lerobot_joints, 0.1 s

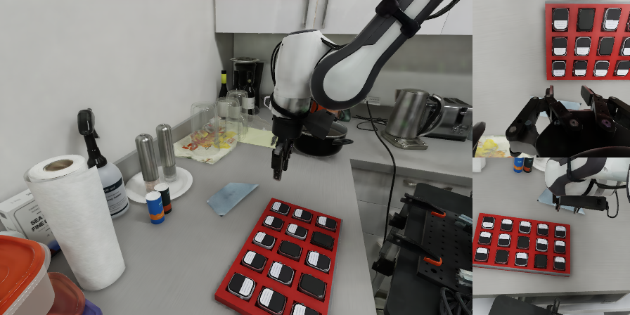R joints 2 14 14 -134 -8 148 9, 499 154 148, 1 2 -100, -23 97 1, 56. Camera 248 645 483, 56 -67 -48, -76 -65 2
{"j1.pos": 1.7, "j2.pos": 13.9, "j3.pos": 14.4, "j4.pos": -134.0, "j5.pos": -7.7, "j6.pos": 148.4, "j7.pos": 9.0, "grip.pos": 64}

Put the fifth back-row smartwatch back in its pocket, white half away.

{"j1.pos": 1.3, "j2.pos": 11.4, "j3.pos": 14.6, "j4.pos": -136.2, "j5.pos": -7.1, "j6.pos": 147.2, "j7.pos": 8.4, "grip.pos": 63}
